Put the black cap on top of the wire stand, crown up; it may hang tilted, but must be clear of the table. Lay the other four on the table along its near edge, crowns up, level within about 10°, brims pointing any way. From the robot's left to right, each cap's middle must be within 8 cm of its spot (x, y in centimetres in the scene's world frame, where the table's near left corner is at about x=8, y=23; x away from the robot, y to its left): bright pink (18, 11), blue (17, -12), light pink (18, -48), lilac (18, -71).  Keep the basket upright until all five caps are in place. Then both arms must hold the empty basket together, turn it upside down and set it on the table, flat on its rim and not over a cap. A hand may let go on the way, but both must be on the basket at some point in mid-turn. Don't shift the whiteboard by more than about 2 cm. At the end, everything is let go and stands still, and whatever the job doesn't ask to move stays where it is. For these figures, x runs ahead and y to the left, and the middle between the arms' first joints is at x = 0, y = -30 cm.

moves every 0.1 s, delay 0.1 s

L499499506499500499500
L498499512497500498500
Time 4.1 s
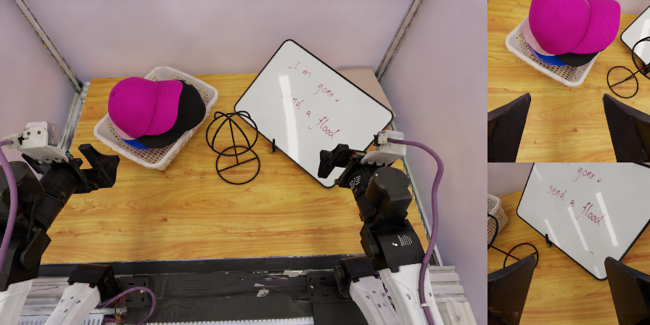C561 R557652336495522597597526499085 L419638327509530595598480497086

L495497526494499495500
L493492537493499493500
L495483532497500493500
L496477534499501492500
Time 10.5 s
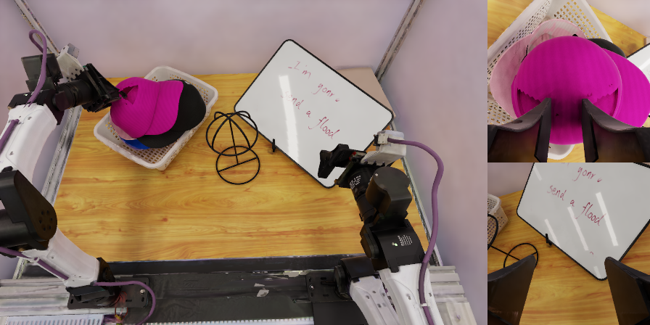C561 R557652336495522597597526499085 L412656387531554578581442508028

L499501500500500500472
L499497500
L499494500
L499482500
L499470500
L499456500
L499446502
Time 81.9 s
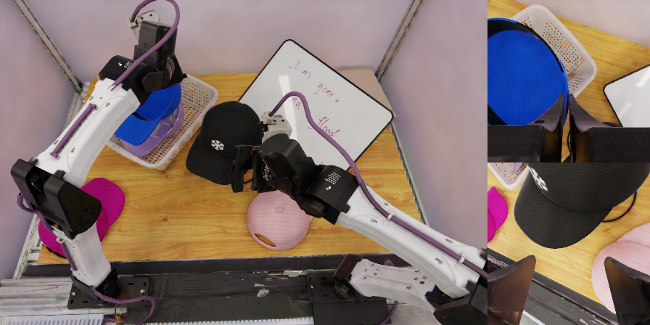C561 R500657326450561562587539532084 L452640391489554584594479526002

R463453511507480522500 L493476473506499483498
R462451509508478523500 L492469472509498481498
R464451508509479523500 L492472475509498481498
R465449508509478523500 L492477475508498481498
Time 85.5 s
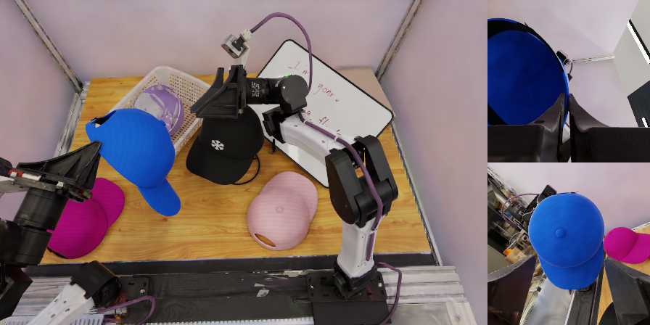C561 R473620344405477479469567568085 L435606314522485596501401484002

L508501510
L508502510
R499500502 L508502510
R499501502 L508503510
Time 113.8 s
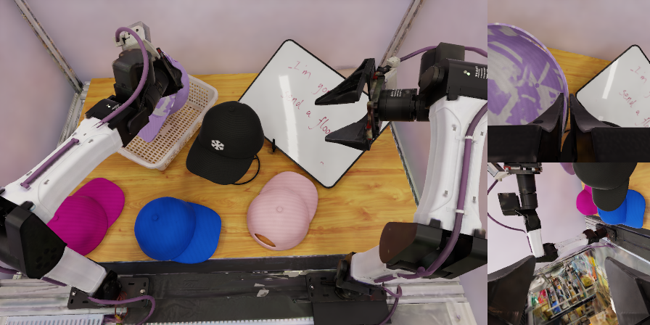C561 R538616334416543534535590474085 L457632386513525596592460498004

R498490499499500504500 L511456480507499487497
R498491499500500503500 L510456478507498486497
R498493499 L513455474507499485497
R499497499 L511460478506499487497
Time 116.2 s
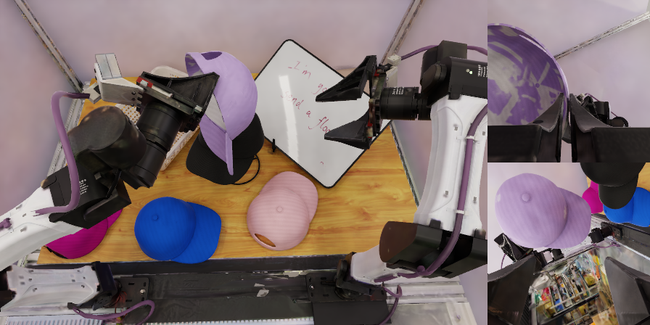C561 R537613333415540534532591474085 L487587334532488594536410477004

L521519473497505481497
L515513480498503484497
L511509484498503485497
L508508488499503486497
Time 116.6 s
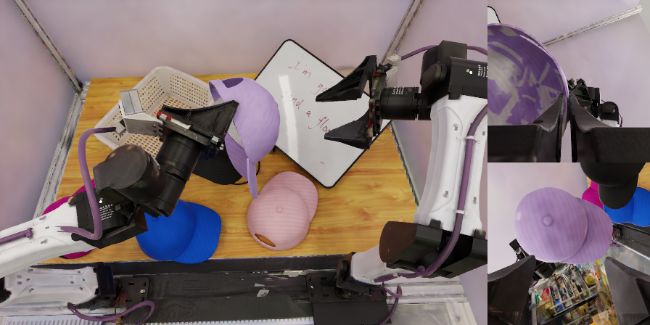C561 R537613333415540534532591473085 L494594326535487593524405477004

L508512488498504488497
L509513488498504490497
L509511489499504491497
L507509490499503492497
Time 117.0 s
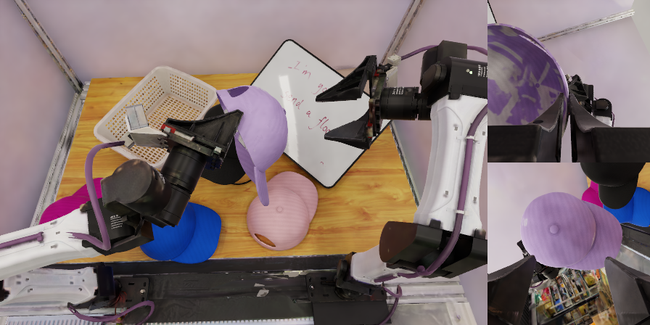C561 R537613333415540534532591473085 L496597324536485592515404478004

L506509491499503493497
L506509492499503494497
L506511492499504494497
L506512492499504495497
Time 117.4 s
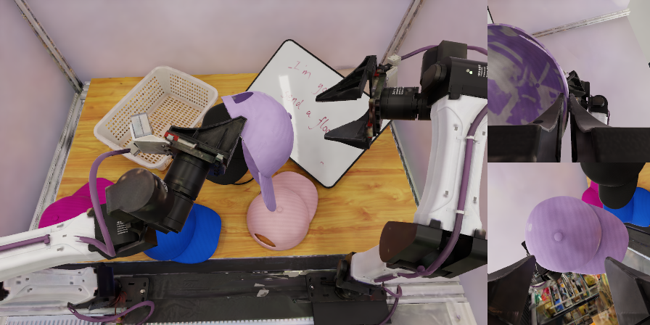C561 R537613333415540534532591473085 L497599322537483591509403479004

L505510493499503496497
L505506494499503496497
L504504495500502497497
L504505495500502498497
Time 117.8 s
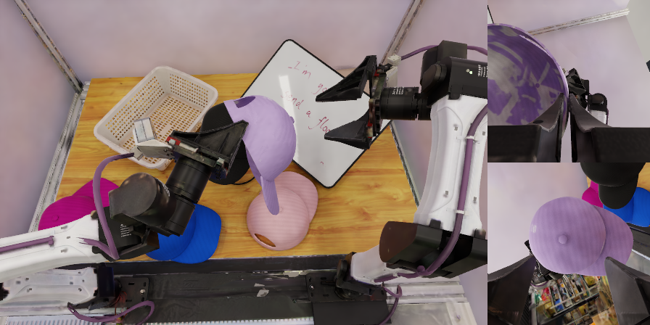C561 R537613333415540534532591473085 L497600321538483591507402479004

L504506496
L504507496
L503506497
L502503498
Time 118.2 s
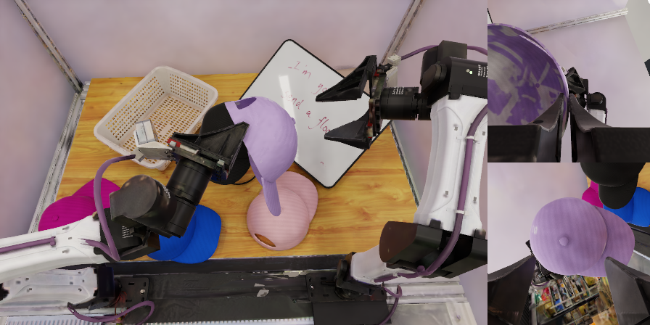C561 R537613333415540534532591473085 L498601320538483591506402479004

L501501498
hold
hold
hold
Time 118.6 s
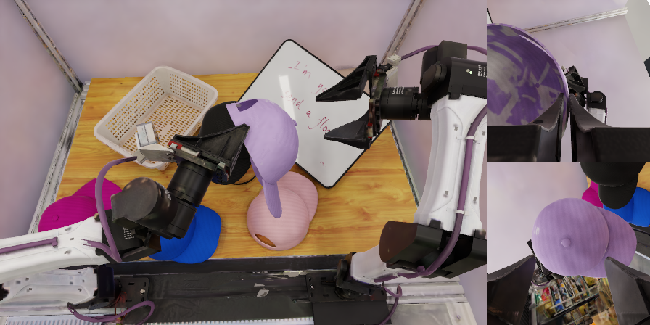C561 R537613333415540534532591473085 L498601320539483591505402479004

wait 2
R496501502
R492502503501499499500
R484503504503498497491
R476505504504496495491
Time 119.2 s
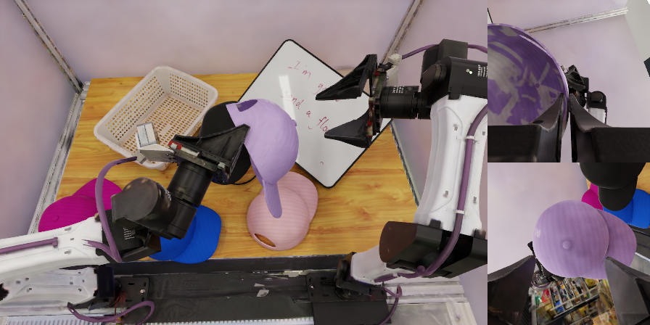C561 R537613335416541535533591474083 L498601320539483591505402479004

R468507501504496495488
R467508501504497495494
R470510499503499497500
R474509498503501498500
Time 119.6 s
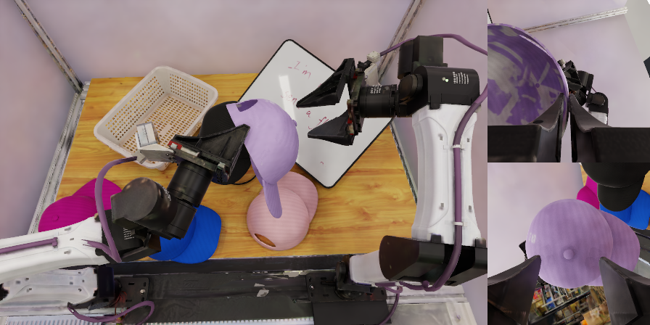C561 R527615333415544531539590479071 L498601320539482590505402479004

R482507500502502499500
R485505500502502499500
R486505500
R486507498
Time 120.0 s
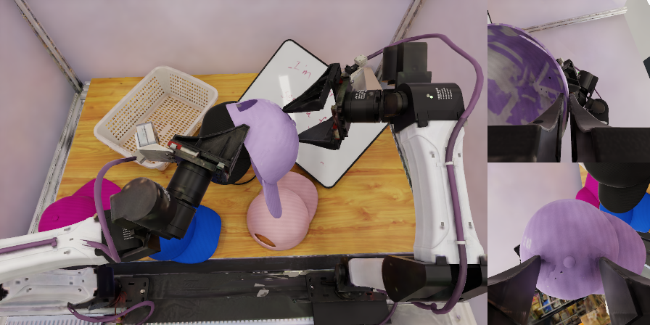C561 R522617332416544533539590479071 L498601320539482590505402479004

R487506496
R489504496
R491504496
R493503496
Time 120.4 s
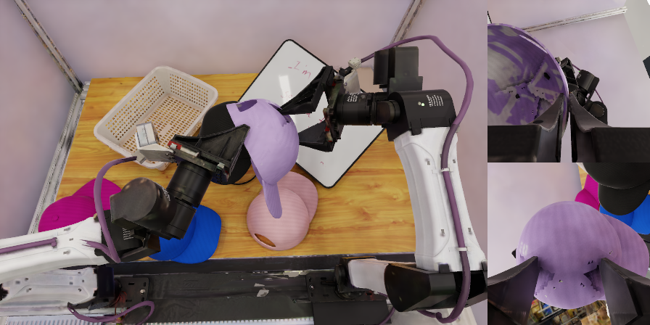C561 R520618332417545534540589479071 L498601320539482590504402479004

R495503496
R495503496
R495503496
R495503496
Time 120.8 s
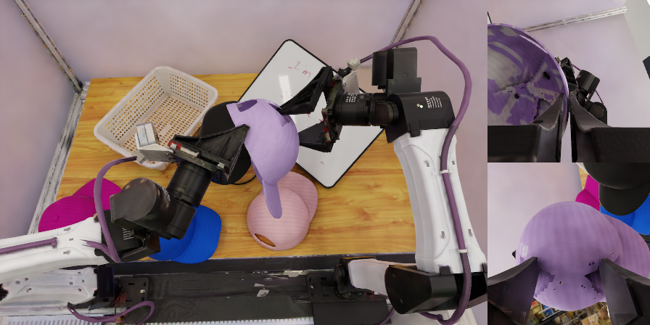C561 R519618332417545534539589479071 L498601320539482590504402479004

R496502497501499500460
R498501497501499501460
R498499498500499501460
R500500502500500501467
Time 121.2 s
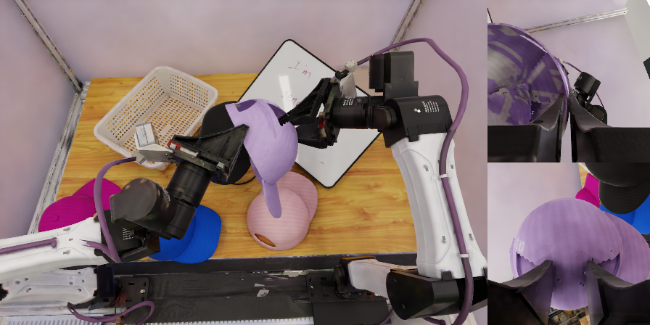C561 R518618330417544533539590479030 L498601320539483590505402479004

R500500502501499500470
R500500502501499500471
R500500502501499500471
R503500503
R505499503
R507498504
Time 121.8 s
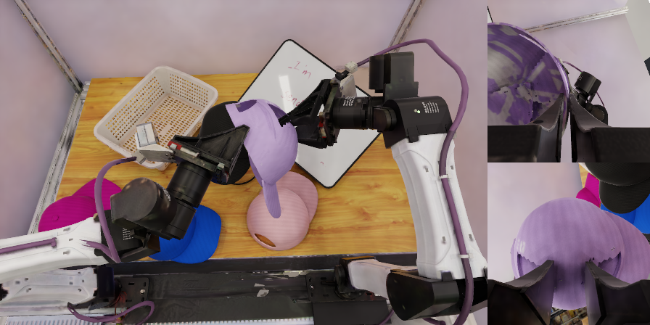C561 R518619331417544533539590479030 L498601320539483590505402479004

R508497503
R508496503 L501498500
R507494503 L500497499
R506494503 L499497499
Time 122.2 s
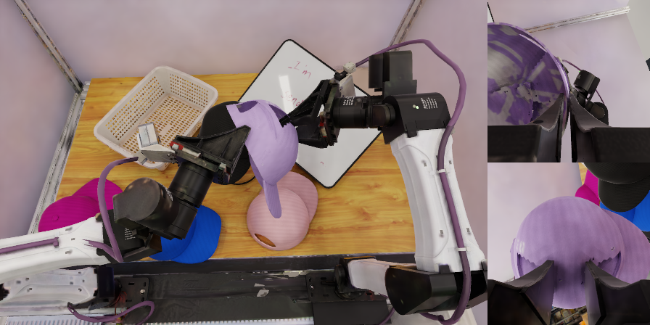C561 R519619331416544531539589478030 L499602320539483590506402479004

R505494503 L499496499
R505494503 L499497500
R505494503 L499497500
R505495503 L499497500
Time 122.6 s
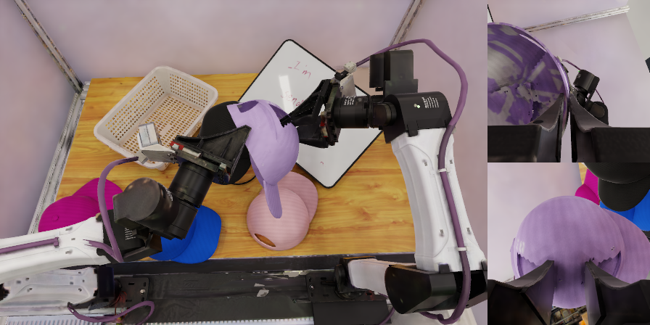C561 R519619330416545531539589478030 L499602320540483590505402479004

R504497504 L498498500
R503497505 L498499501
R503498505 L498499501
R503498505 L498499501
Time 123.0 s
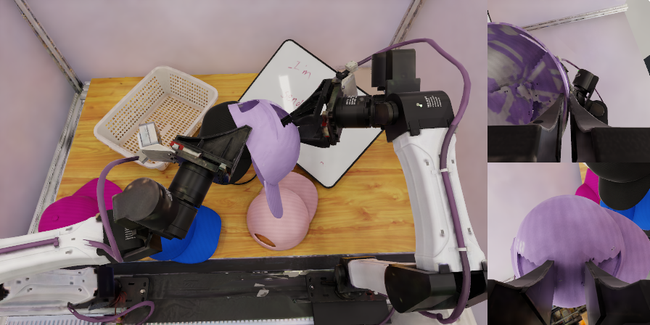C561 R519618330416544530539589478029 L499601320540482590505402479004

R503498505 L498499501
R503498505 L498499501
R503498505 L498499501500499500514
R503498505502502499490 L498499501500499500505
R502498505 L498499501
L498500501
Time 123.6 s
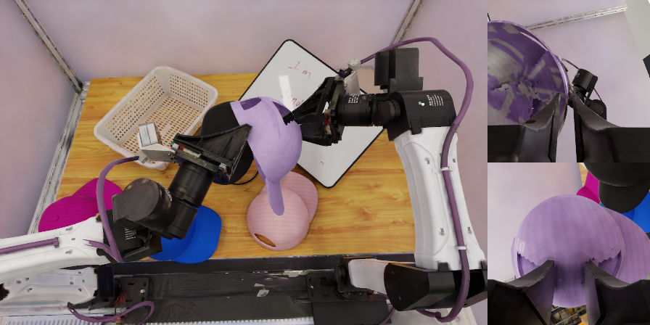C561 R520618332416544532539590480029 L499601320540482590504402479010

R498500499 L498500501
L498500501
R499501499
R499501499 L497501500499499500514
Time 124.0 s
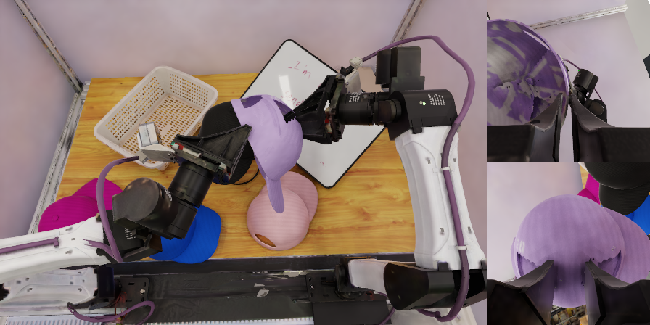C561 R521618332416543533539590480029 L499601320540482590504402479007

R499501499 L496501499500499500514
R499501498 L489503498500500501529
R498499497 L483507497500500502520
R501503496501499499490 L473512502499501506538
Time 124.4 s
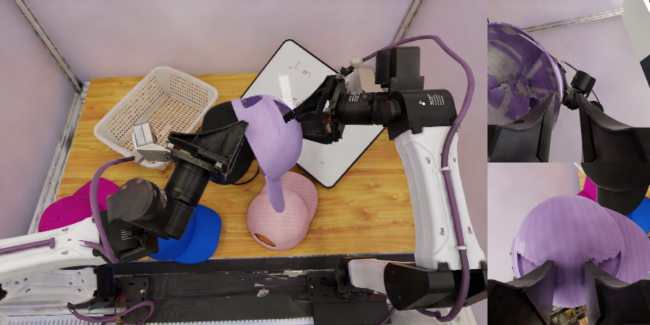C561 R521618333417545534540589480029 L496599319539481590502402478039

R505508495502499498490 L469516508499501511526
R512517494504499493490 L471520521498502518538
R518525492506499489490 L477526530497504523522
R518528491505499489490 L491530527496506524515
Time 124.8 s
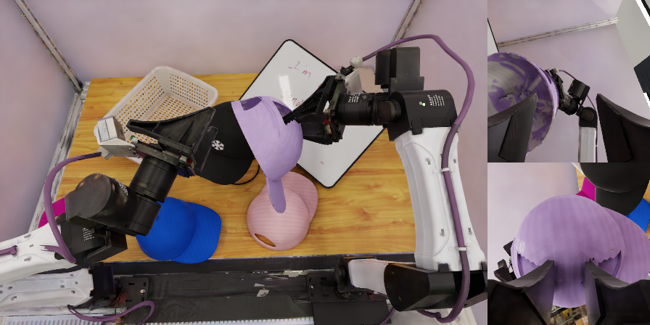C561 R521619332418546535543589483029 L483597322537481591506403477076

R524535490506499486490 L498530527495509525500
R527539489507499484490 L499527526494510525500
R527538489507498484490 L497523527495509523500
R529539489508498482490 L496526528495509524500
